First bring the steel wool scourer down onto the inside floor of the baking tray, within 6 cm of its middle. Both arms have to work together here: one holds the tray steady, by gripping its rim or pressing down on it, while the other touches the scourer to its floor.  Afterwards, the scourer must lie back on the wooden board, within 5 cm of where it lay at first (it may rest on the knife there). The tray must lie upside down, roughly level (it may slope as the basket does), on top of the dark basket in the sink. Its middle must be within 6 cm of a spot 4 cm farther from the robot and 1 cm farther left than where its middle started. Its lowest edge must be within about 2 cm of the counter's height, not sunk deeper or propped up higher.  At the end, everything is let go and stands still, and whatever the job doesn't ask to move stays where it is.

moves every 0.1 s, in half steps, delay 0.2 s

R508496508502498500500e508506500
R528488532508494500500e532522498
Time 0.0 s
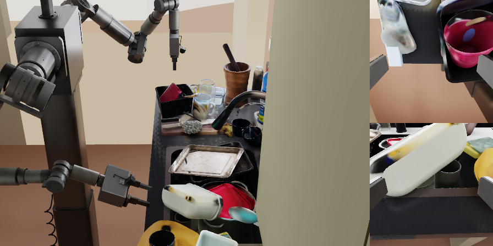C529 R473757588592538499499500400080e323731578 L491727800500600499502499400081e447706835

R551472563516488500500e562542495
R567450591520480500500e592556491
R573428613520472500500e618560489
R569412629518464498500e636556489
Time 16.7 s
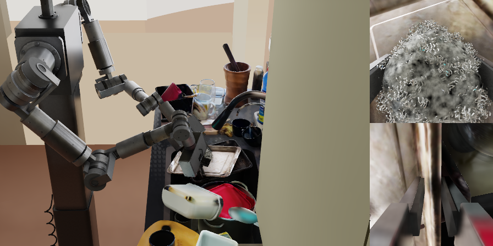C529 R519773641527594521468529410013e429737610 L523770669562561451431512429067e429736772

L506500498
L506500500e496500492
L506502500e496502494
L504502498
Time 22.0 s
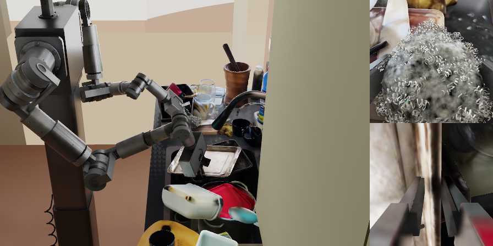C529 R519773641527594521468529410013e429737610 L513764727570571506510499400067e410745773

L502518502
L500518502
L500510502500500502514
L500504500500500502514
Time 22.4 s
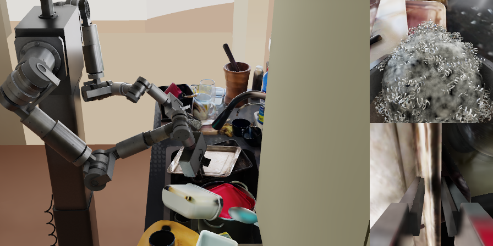C529 R519773641527594521468529410013e429737610 L514767728570571506509499400067e412746777

hold
hold
hold
hold
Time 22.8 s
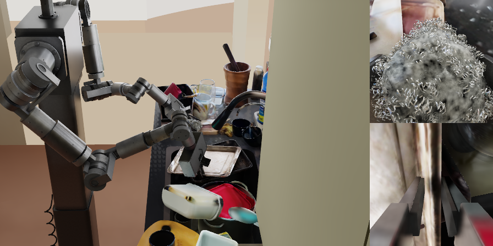C529 R519773641527594521468529410013e429737610 L514768727570572506509500400081e412746777

L492492500
L486484500
L484482498e506498508
L486482496e508498508
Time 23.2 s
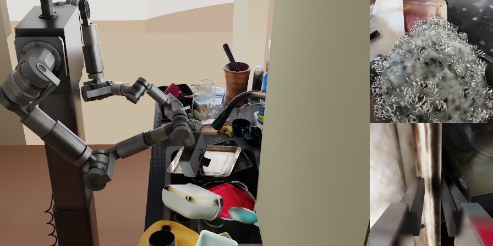C529 R519773641527594521468529410013e429737610 L513768728569572507510500400081e412746777

L488480498
L486480498
L486482498
L486482498
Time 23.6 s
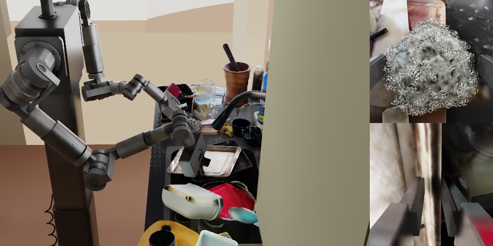C529 R519773641527594521468529410013e429737610 L509764728569572507510500400081e412746777

L486480496
L486480496
L484482498
L484482498
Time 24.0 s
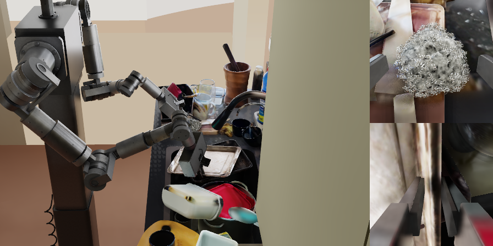C529 R519773641527594521468529410013e429737610 L506760727569572507510500400081e412746776

L492490498
L498496498
hold
hold
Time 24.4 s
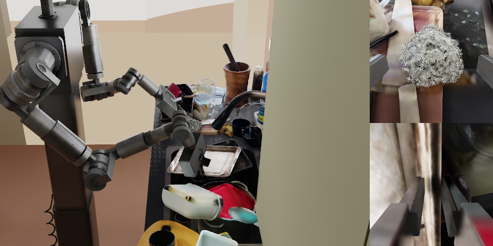C529 R519773641527594521468529410013e429737610 L504757727569572507510500400081e411746775

R498488502504500498490 L492494502
R498478502508500496490 L484488504
R498476500512500494488 L480488504
R498474500514500494489 L480488504
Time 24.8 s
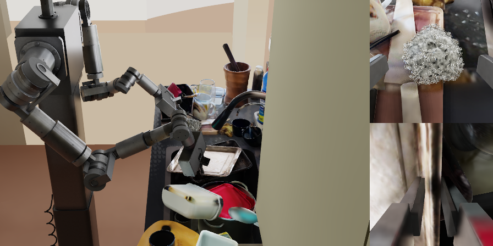C529 R519772642527593523469531410012e428737610 L503756728569572507510500400081e411746775

R498476502516498494490 L480488506
R500474502520498492491 L480488504
R500476502522500490491 L480488504
R498476502522500490492 L480486506
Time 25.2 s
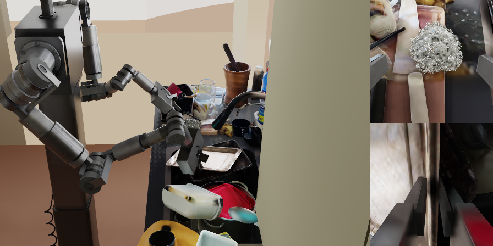C529 R518767643531589534472543414009e426739609 L499754728569572507510500400081e409746775

R496476502524498490493 L482486506e482504490
R498476500526498488494 L482488504e480504488
R498478500526498488495 L478490502
R498478502528498488495 L478488504
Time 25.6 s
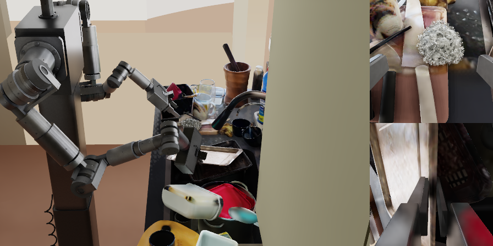C529 R518761644537578550477560424006e421741608 L495751730569572507510500400081e407747774

R498476502530498486496 L480488506
R496478502530498488496 L480488506
R494480504528498488497 L480486504
R494478506528498488497 L480486504e480502486
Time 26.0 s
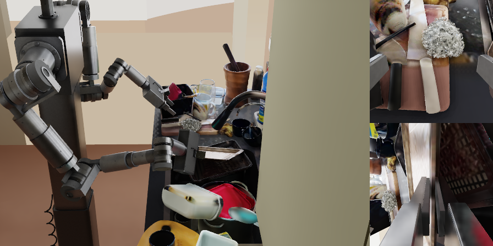C529 R518754644544561566487577438004e415744607 L490748731569572507510500400081e405748773

R488484508522498492497 L482486504e476502484
R484488510516498494497 L480490504
R482486512514498494497 L480488504
R482488514514498494497 L480488504
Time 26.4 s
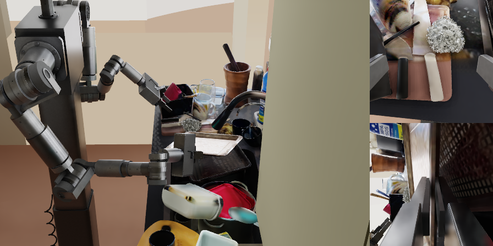C529 R516750646546544577494588453004e410745609 L486745732569572507510500400081e402748771

R482488514508498492497 L480486504
R482488512504500490497 L480486504
R484484510498500484497 L488492502e480502486
R484484510492500482497
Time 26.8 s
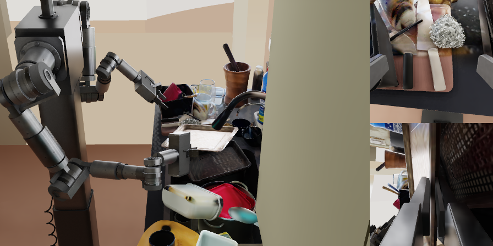C529 R513747649547535581500592460004e405746612 L482742734569572507510500400081e400748770

R484482510486502480497
R484480510482504478497
R484480510480504476497e458510494
R484482510480504476497e458510488
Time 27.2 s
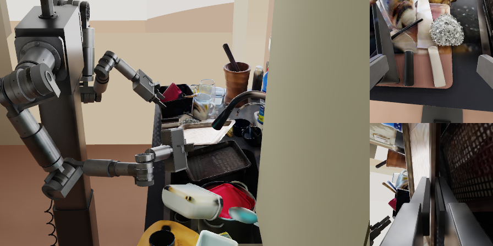C529 R510743650553534577513587453004e399748614 L480742734569572507509500400081e398748768

R482484508478502478497
R482482508480502476497 Le488500492
R484480508480504476497 Le488500492
R484482510480504478497
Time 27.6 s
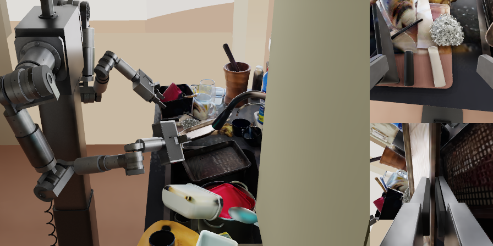C529 R507739652562535571527575440004e391749613 L480742733569572506509500400081e398748768

R484478512480502476497
R484482510480504476497e458506486
R484482510480504476497e458506482
R482484510480502478497
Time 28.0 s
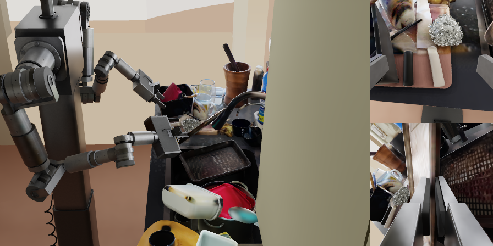C529 R505734654570533563537559428004e382750614 L480742733569572506509500400081e397748768

R482480510480502478497
R482480510480504476497
R484482508480504476497
R482484510480502478497
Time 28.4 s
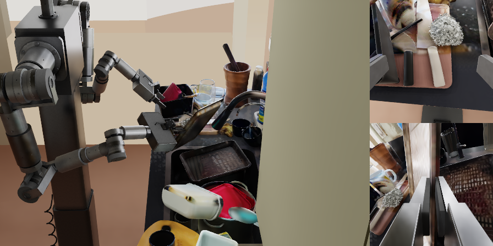C529 R502730655578528556544539419004e374751612 L480742733569572506509500400081e397748767

R482480510480502478497
R484482510480504478497
R484482510480504476497
R482482510480502476497
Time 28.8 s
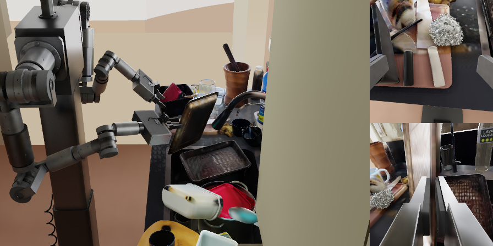C529 R499725657584522550547518414004e366750611 L480742733569572506509500400081e397748767

R482482510480502478497
R484482510480502478497
R490490508490502486497
R490492506490502490497
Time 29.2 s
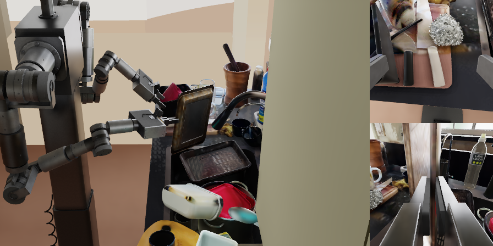C529 R496721658588513545546495411004e360750608 L480742733569572506509500400081e397748767

R490486506486502484497
R490486506488502484497
R490492506488502488497
R490490506488502488497
